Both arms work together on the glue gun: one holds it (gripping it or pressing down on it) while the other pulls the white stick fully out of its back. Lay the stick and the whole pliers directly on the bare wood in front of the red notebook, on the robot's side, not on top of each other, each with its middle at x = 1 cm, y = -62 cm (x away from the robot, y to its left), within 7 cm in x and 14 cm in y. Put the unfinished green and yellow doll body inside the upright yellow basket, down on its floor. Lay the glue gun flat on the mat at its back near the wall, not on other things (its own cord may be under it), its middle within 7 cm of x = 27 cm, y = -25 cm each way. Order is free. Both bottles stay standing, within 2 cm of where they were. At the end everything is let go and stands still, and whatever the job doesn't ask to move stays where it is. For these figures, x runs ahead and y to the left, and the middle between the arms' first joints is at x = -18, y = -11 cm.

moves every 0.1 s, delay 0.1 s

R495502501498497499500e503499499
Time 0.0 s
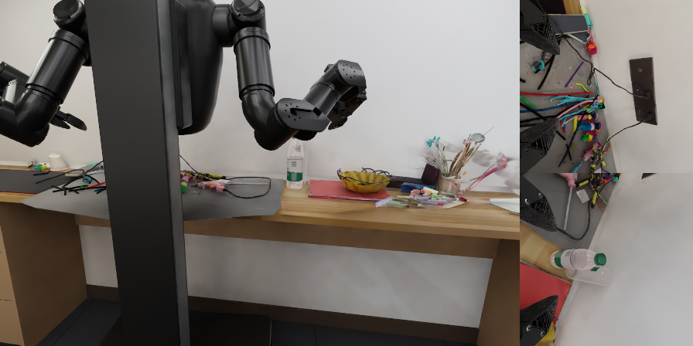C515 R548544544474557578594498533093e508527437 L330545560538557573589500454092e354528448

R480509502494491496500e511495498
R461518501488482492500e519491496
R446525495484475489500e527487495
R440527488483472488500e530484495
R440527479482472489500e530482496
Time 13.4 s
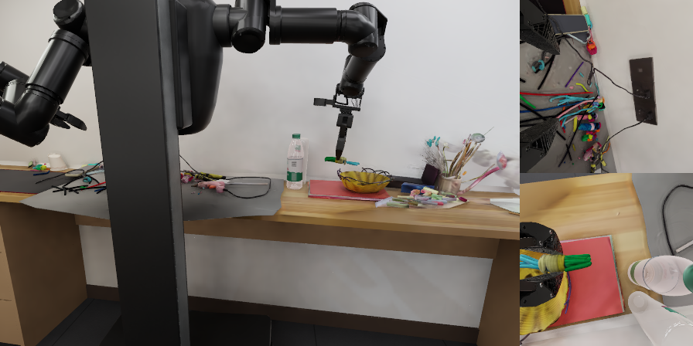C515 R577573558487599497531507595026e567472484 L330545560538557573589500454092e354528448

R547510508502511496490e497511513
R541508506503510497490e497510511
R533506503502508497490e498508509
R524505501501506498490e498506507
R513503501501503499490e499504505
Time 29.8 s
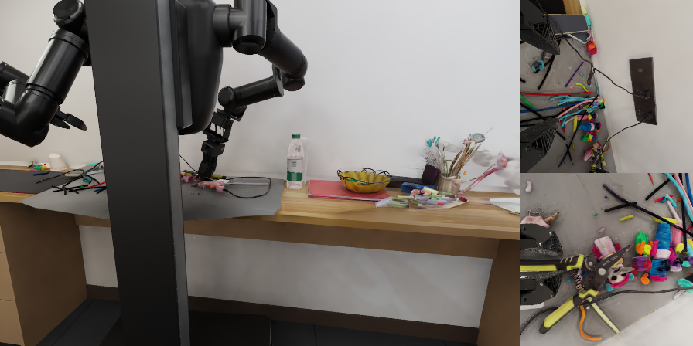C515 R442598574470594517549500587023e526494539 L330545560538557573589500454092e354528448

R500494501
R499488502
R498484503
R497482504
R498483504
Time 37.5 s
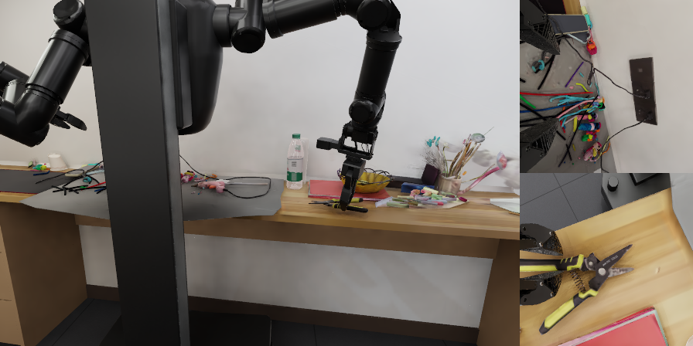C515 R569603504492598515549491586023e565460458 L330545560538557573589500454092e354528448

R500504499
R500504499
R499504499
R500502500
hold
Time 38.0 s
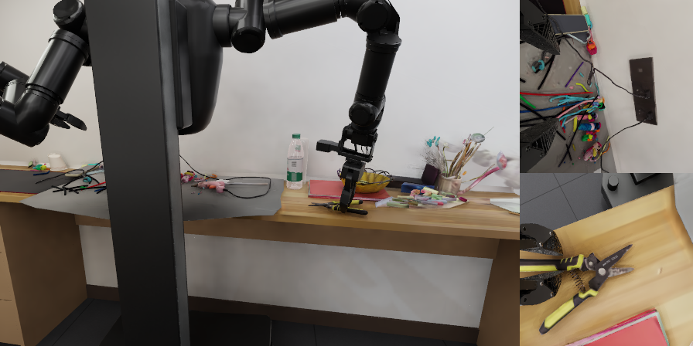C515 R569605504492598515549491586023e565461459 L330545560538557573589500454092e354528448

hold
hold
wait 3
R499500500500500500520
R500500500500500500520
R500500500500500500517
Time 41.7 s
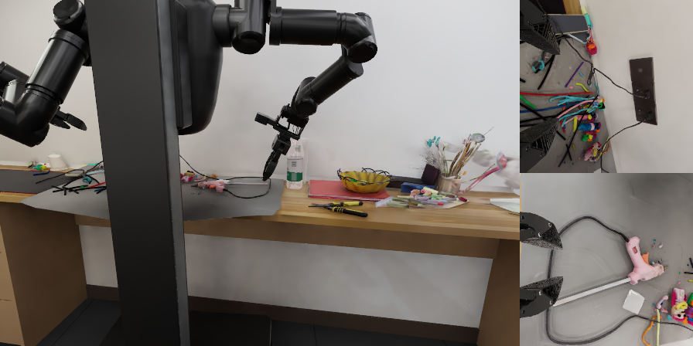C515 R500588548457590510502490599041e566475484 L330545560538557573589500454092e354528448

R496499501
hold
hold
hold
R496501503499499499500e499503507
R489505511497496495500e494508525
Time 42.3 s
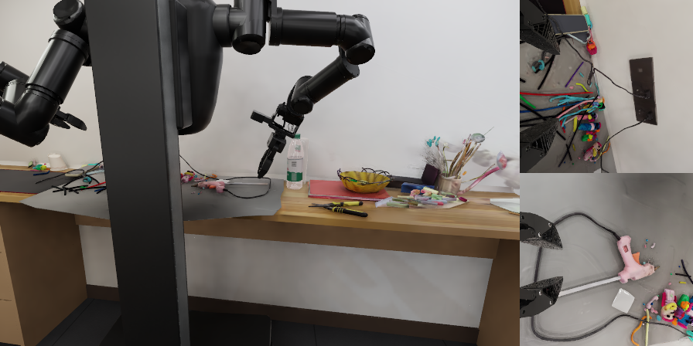C515 R497587550456589509500490599041e565477490 L330545560538557573589500454092e354528448

R479506522496492492500e487514545
R469502530496490490500e480516557
R467497531497491489500e474513558
R468493528499493491500e474508549
R478493518500496495500e482504531
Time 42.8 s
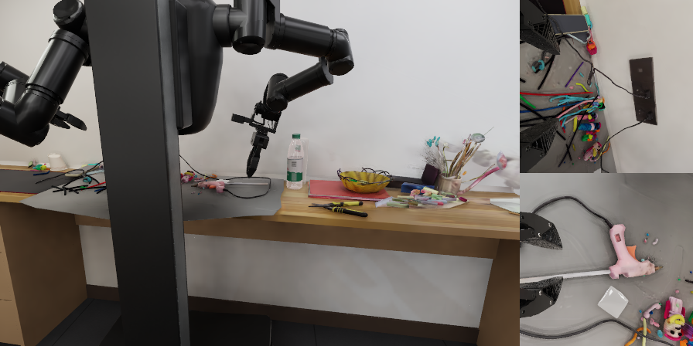C515 R486589559471596497486499599041e558482510 L330545560538557573589500454092e354528448

R490496509e492501513
R499499503
hold
hold
hold
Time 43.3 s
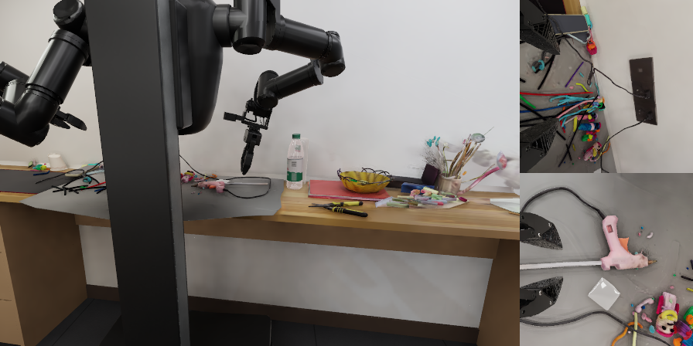C515 R482588563474597496484499599041e554483517 L330545560538557573589500454092e354528448

L502501502e500500501
L508502506500501499500e499502504
L517504513500503498500e498504508
L526505521501506497500e496505512
L535506526501507496500e495507515
L543509528501508496500e496508518
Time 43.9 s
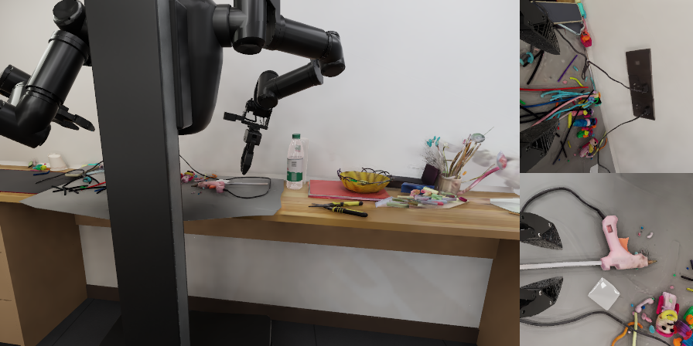C515 R482588563474597496484500599041e554483517 L338547566543556571586498450092e353529452

L551509530501510496500e496508520
L559509530500511496500e494508524
L565509529500512496500e494508526
L572509526500514497500e494508528
L575511521499514498500e494507529
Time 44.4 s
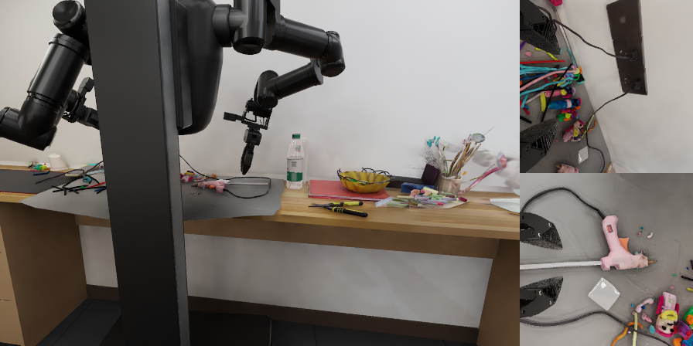C515 R482588563474597496484500599041e554483517 L365552581558552563576493435092e351533463

L578511515498515499500e494506530
L579513507498516501500e494505530
L578514500498516502500e495503529
L576516493497516503500e495502528
L570519487498516505500e495501528
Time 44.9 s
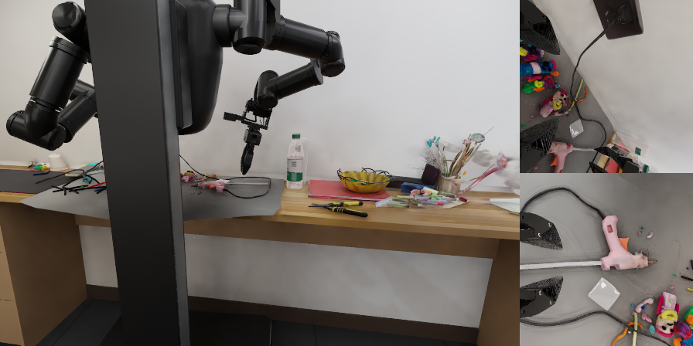C515 R482588563474597496484500599041e554483517 L403558586571554545557492419092e348536477

L564521480498515507500e495499525
L557525474498515508500e495498524
L550525471499515508500e494497522
L540528469498513509500e494497520
L532529468498512509500e495496519
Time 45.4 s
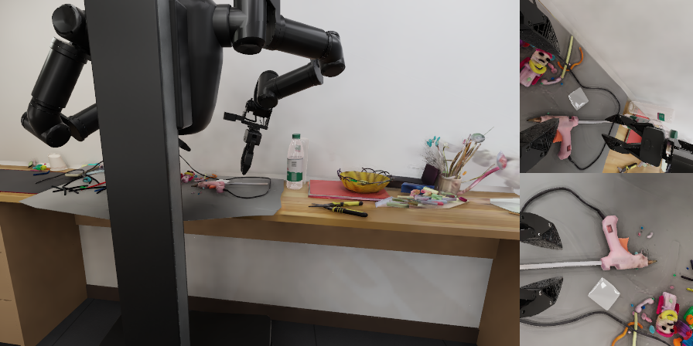C515 R482588563474597496484500599041e554483517 L432570576572565525537495407092e346535489

L525528468499511509500e495496516
L517527470500510509500e495496514
L512524472500509508500e495496512
L507522476499507508500e496496511
L503518481500506506500e497497509
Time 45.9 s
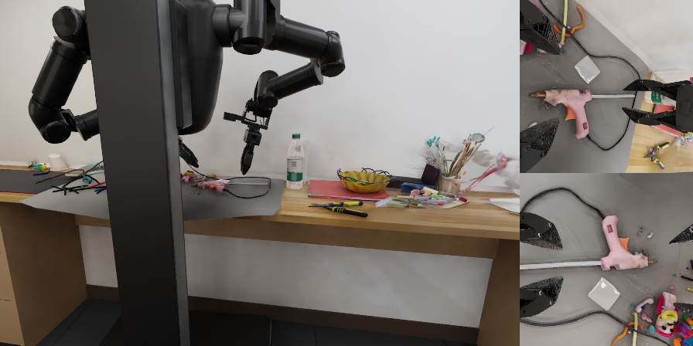C515 R482588563474597496484500599041e554483517 L442582561565575513521499402092e343533496

L502513487500505504500e497498505
L500509492500502503500e499499503
L500504497e500500502
L500501498
hold
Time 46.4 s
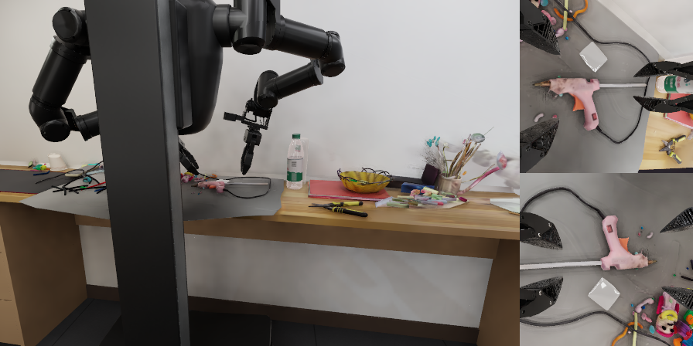C515 R482588563474597496484500599041e554483517 L442587557561579510516500401092e343533498

hold
hold
R499505500500499500486 L501505500500500500461
R497509500500499500486 L503509500500500500461
R497510500500499500490 L504511500500500500467
R498510500 L504509499499500500484
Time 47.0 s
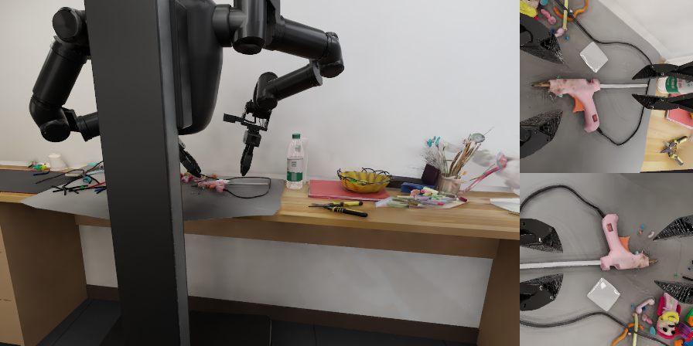C515 R481590563474597496483500599030e553484518 L443589557561579510516501401063e343533498

R498509500 L503509500
R498508499 L503508500
R498507499 L503507500
R498507500 L503506500
R498506500 L503505500
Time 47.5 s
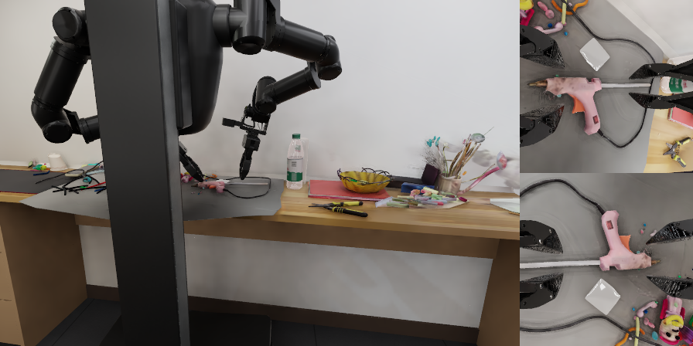C515 R480594563474597496483500599029e552486519 L444593557561579510516500401054e345534498

R499506500 L503505500
R499505500 L502505501
R499505500 L502504501
R498505500500499500500 L502504501501499500500
R499505500 L502504500
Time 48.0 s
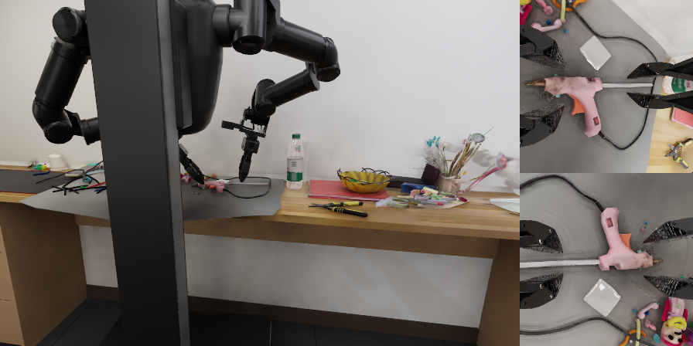C515 R480596563474597496483500598029e551487520 L445595558561579510517500401054e345534498

R499504499 L502505498
R499505499 L502505499
R498505500 L502504500
R499505500 L502504500
R499504500 L502504500
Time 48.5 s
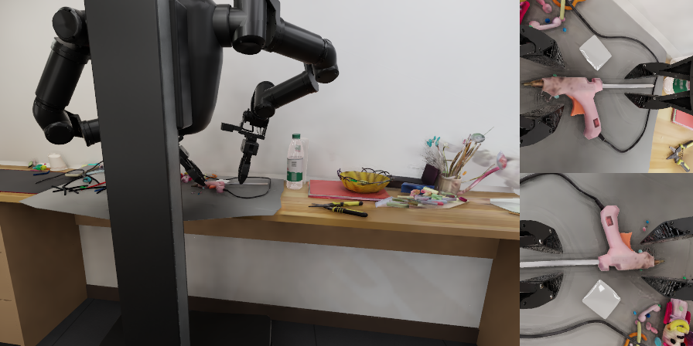C515 R479598563475597495482500598029e550488521 L446597557561579511517500401054e346535497

R499504499 L502504500
R499504500 L502504500
R499503500 L501502500
hold
hold
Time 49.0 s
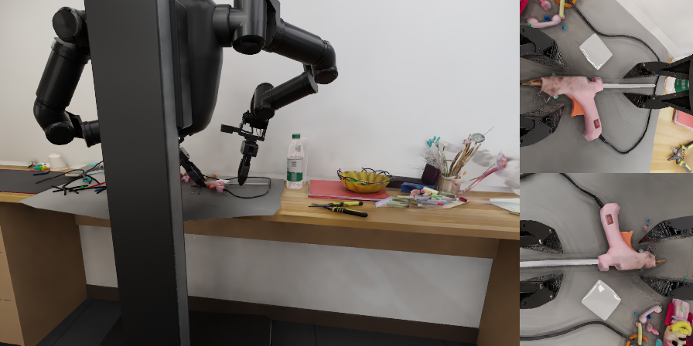C515 R479599563475597495482500598029e549489521 L446598557561579511517500401054e347535497

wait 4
R500500500500499500471 L500500500499500500460
R500500500500499500471 L500500500499500500460
R500500500500500500481 L500500501500499500460
R500499500 L500500500500499500468
L500500500500500500468
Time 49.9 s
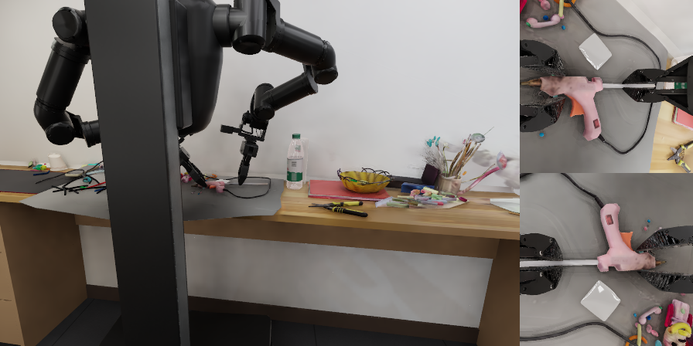C515 R479600563474597495481500598005e549489521 L447598557561579511517500402032e347535497

L500500500500500500468
R502494500 L500495500
R504488501 L500489500
R505485502 L500485501
R505490503 L499489502
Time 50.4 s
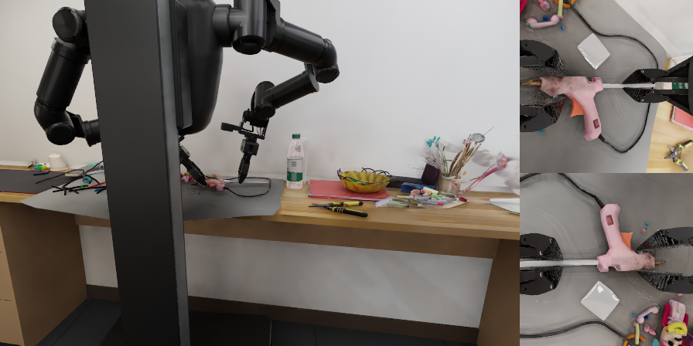C515 R479597563474596495481500598005e550488520 L447596557561579510517499402032e347535498

R509495504 L499494502
R515497504 L499497501
R519498505 L498497501
R521499506 L497498501
R516498503 L500496501
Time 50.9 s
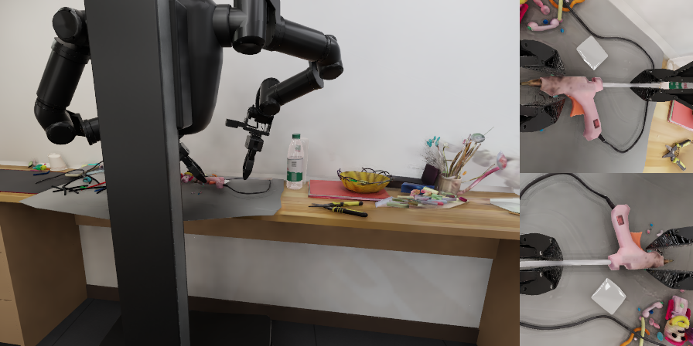C515 R484594564474596495481500598005e553485518 L446594557560579510518500402032e347535498

R517498504 L501496502
R517498504 L500495502
R515498503 L500495501
R511499502 L501496501
R506496499500501499495 L500497501
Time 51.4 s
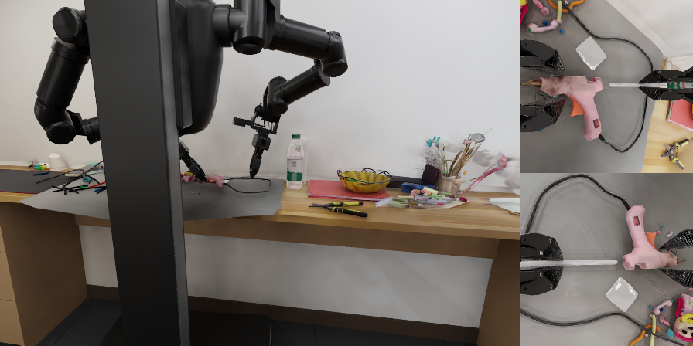C515 R491593566474596495481500598005e555483515 L446592557560579510518500402032e347535498

R503493497500502499495 L500497501
R502491496500503500495 L501498501
R502492496500503500495 L500498502
R501492498500503500495 L500498501
R500493499
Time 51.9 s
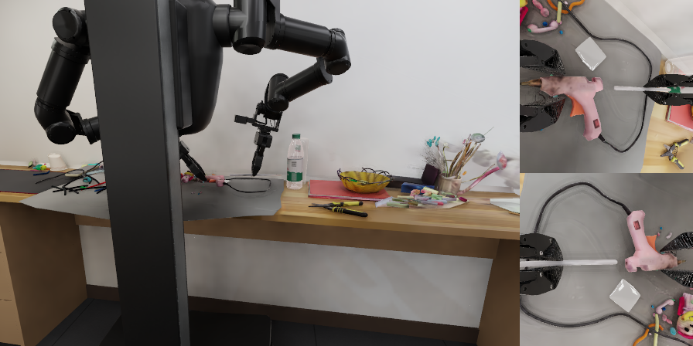C515 R492590563475597496485501599005e557482512 L447592557561579511518500402032e347535499

R501493500501502501495
R501494499
R501495499500502500495
R500495500500502500495
R501495500
